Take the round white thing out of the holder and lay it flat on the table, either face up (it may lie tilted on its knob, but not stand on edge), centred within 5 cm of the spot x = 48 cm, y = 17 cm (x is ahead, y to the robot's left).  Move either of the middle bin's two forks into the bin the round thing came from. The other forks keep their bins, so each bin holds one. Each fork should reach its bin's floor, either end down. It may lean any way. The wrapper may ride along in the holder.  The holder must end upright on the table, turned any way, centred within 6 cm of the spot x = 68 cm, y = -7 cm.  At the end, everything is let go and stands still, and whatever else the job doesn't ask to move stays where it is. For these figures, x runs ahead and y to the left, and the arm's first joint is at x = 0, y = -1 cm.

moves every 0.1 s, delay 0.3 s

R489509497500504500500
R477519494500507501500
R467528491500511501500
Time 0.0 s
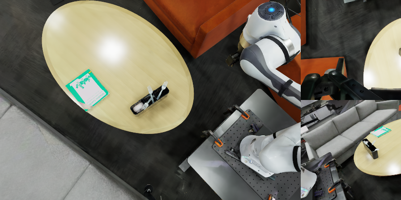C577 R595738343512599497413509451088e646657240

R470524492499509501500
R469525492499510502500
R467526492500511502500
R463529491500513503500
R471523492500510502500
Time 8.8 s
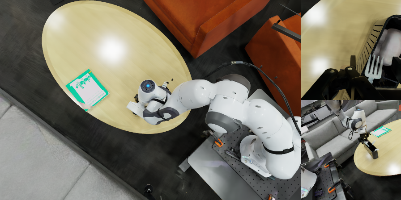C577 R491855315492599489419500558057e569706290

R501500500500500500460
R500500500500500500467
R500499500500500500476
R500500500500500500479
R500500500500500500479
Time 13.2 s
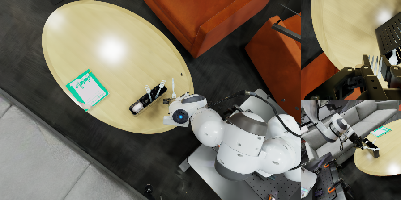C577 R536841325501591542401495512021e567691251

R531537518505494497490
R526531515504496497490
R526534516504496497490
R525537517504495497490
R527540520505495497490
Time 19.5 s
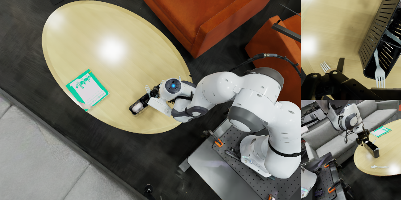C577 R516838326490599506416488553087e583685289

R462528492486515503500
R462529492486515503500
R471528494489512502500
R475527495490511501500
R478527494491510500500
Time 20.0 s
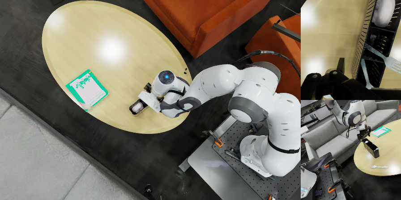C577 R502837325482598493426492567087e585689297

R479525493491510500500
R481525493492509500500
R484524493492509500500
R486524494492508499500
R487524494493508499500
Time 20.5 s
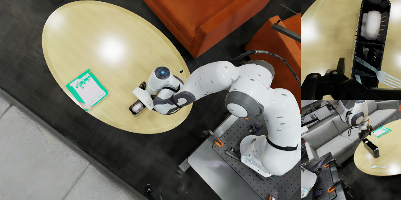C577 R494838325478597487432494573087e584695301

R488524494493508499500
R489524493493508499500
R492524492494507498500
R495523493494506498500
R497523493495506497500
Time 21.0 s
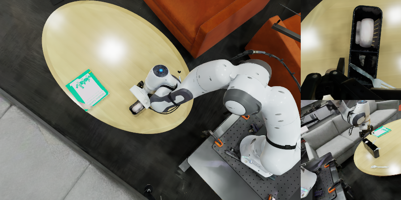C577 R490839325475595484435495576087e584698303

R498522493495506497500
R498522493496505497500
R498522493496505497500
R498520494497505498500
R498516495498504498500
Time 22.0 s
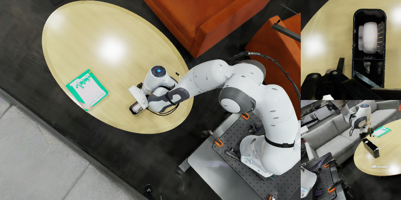C577 R489846323475595480439501580087e582703305

R503498502
R504498501
R503498501
R503498500
R502497500
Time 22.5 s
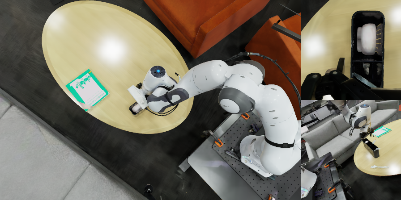C577 R488845323475595481440500580087e581704305

R502497499
R503498499
R503499499
R503500498
R503500498
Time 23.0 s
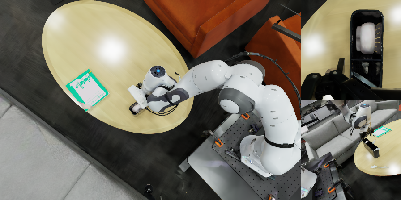C577 R488845324475595481440500580087e581703304

R502500499
hold
hold
hold
hold
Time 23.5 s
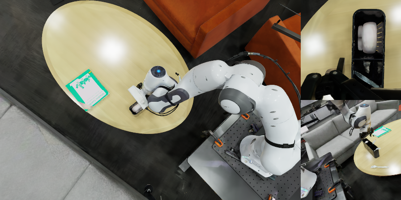C577 R489845323476595481439500580087e581703304

R499515502500498500500
R499530503
R498530502
R496539503500497501500
R492541506501497502500
R490536507501497503500
R492534509501498503500
R493531511501498503500
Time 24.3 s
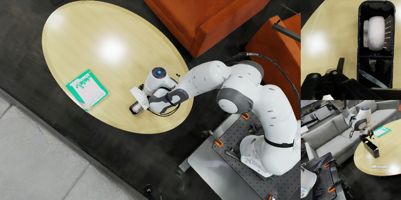C577 R492852322478595480439503579087e580707305

R494527511502498502500
R495523512502498502500
R496519512501497503500
R497516512501497503500
R496514511501498503500
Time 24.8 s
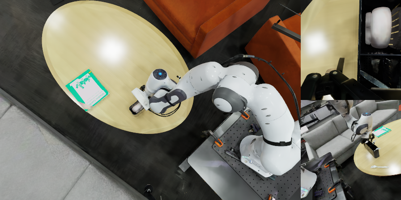C577 R493860324478595480439503580087e579713307

R497513511501498503500
R498513511501498503500
R498512510501498503500
R497511509501498503500
R497510508501498503500
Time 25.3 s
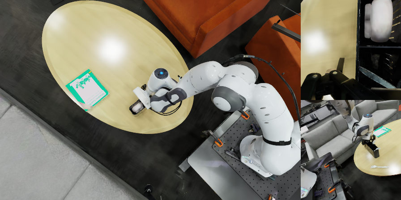C577 R495862326478596480439502579087e579714308

R496510506501498502500
R495509505501498502500
R495509504500497502500
R494509504500497502500
R494509504500497502500
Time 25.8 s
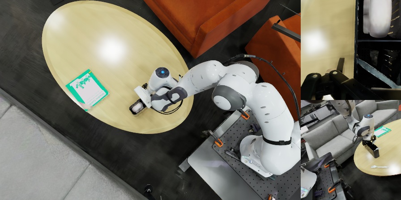C577 R496862328478596481439502579087e580715309

R495509504
R495507503500499502460
R496504501500500502460
R496501500500500501460
R497499499500500501460
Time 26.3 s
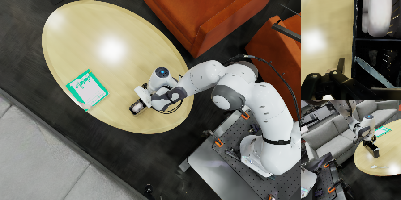C577 R496865329477595481438501578084e580717310

R498498498500500500460
R499498498500500500460
R500498499500500500460
hold
hold
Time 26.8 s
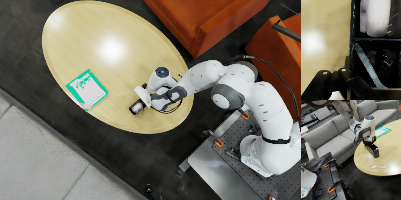C577 R495865329476595480437500578070e580718311

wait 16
R502500499
R502500499
R502500499
hold
hold
hold
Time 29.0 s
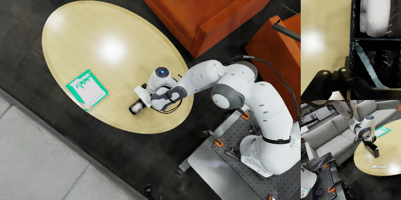C577 R494865329476595481437500578070e580718310

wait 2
R501490501
R502479502501499499490
R508472507506496493490
R514468510511493488490
R521469512515491483490
R522469512517490481490
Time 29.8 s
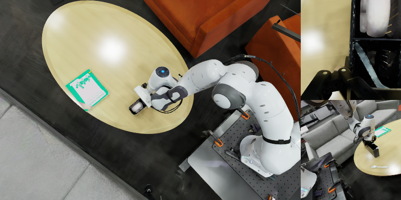C577 R495861330476595482437499577070e580714308

R523471512518490480490
R524474514518490481490
R525478517519490482490
R525482518519489483490
R526484519520489483490
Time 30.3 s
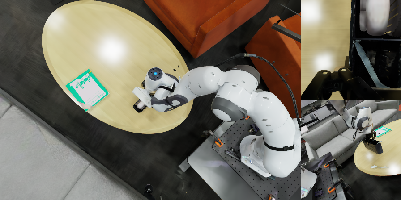C577 R502851335497600499427499568070e575704296

R525485518520488484490
R523487518521488484490
R522488517521488485490
R520490517522489486490
R519493517523488487490
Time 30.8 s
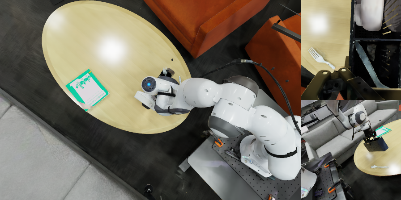C577 R512846343515596524417499556070e569699283

R517496518524488487490
R515500519524488488490
R511504519525488489490
R508507519526488490490
R504510518526488490490
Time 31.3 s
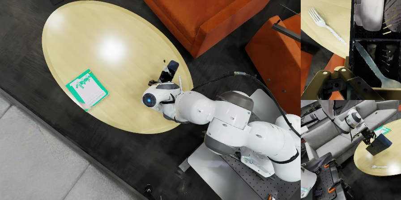C577 R522843348525583550411500545070e564701268

R501512518527488491490
R497513517527489491490
R494512517527489491490
R489511515526490492490
R484511514525491493490e494571461
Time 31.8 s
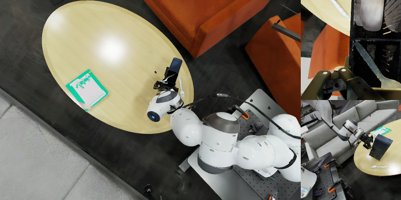C577 R530845352528565570407501537070e558711254

R481510512524492494490e498569465
R480509510524493494490
R479507503521494495490
R478506497519495495490
R477503493518496496490
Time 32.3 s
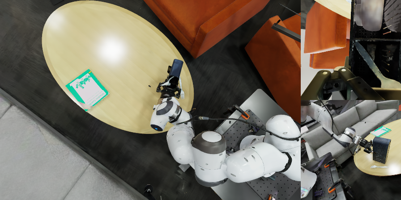C577 R534849356529540587405501531070e555730240

R478502490517497496490
R480503492512497497490
R482505491511497497490
R485505490510498497490
R486505490510498497490
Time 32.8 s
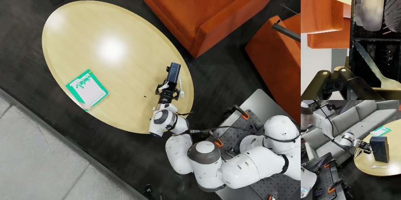C577 R531849354529522593404500529070e555741234

R486506488511498497490
R486507486511498497490
R487507486511498497490
R487508488508498498490
R488508491506498499490
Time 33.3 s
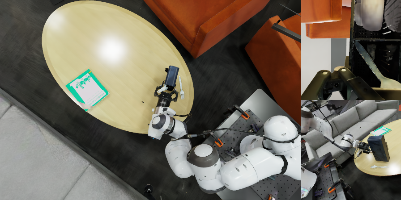C577 R529848352529512595404501529070e556747232

R490507494504498499490
R491506495503499499490
R491506495503499499490
R490506494503499499490
R491507495
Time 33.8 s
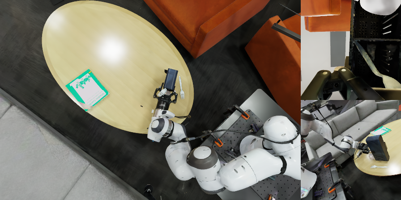C577 R529849351528508596404501528070e557751230

R493506496
R496504497
R498501499
hold
R500498500
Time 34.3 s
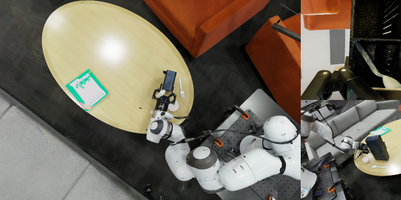C577 R526851349527505596404500527070e558753230

R501498500
R501498500
R501498500
R501498500
R503491509492500503490
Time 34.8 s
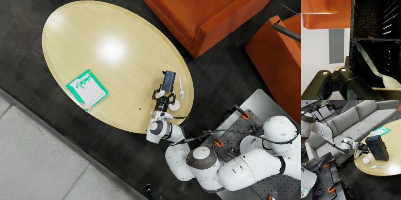C577 R526851349527504596404500527070e558754230

R505484518484500505490
R507480525476501507490
R511478527471501507490
R513481526469502507490
R515484524468502508490
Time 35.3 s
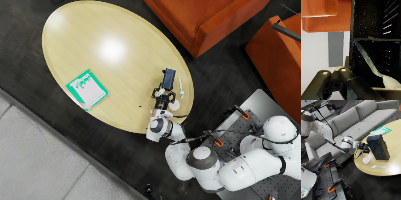C577 R525848353526513596404500527070e557748233

R514488521468501508490
R511489519468500508490e503429555
R509492516468501509490
R506494513469501510490
R503497510469502510490
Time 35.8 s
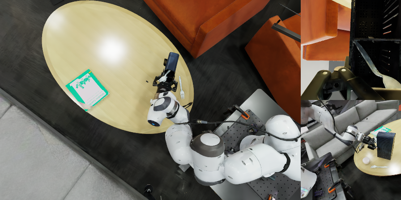C577 R528842365527542587404500529070e554729243

R500500507468502511490
R496501506468502512490
R492499508469502513490
R489500509470502514490
R487501510472502514490
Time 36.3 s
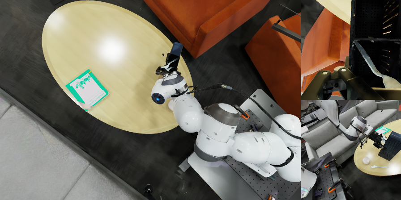C577 R532841374525574563406503533070e561710270

R487504509473503513490
R488507507474503512490
R487511505474504512490
R487514504475504512490
R487518505475504512490
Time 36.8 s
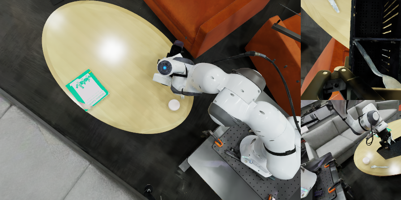C577 R532842379515593535407502537070e576701296

R486524505475504512490
R486531504475503512490
R485535504476503513490
R484538503476504513490
R484537503477504513490
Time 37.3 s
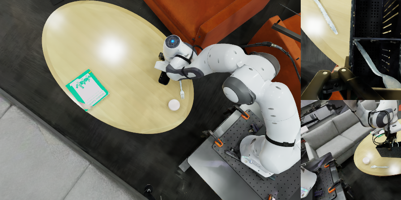C577 R530847380502600499409502540070e592707315

R485530504483504510490
R487526505490503507490
R488523505495503504490
R489520502497503502490
R490514501498503501490
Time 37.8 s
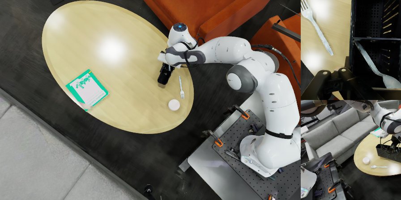C577 R529857380489596474409501542070e599721324

R493513501
R494513501
R495514501
R496512501
R496512500
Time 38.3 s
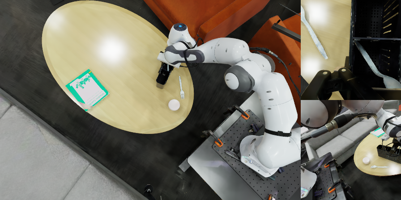C577 R527861381487595472409500542070e600728326

R496511500
R495510500
R495508500
R496507500
R496506500
